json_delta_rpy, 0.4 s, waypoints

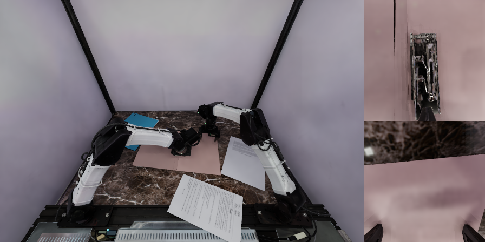R 421 -164 15, -1 -2 -100, -22 -98 2, 85. L 314 3 31, 49 -8 -87, -14 -99 1, 0. Camera -165 3 675, 76 0 -65, 0 -100 -1

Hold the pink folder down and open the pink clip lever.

{"right": {"position": {"x": -11.8, "y": -5.7, "z": -26.9}, "rotation": {"roll": -1.8, "pitch": 3.4, "yaw": 0.0}}, "left": {"position": {"x": -3.8, "y": 13.0, "z": -21.6}, "rotation": {"roll": 2.3, "pitch": 1.7, "yaw": 1.0}}}
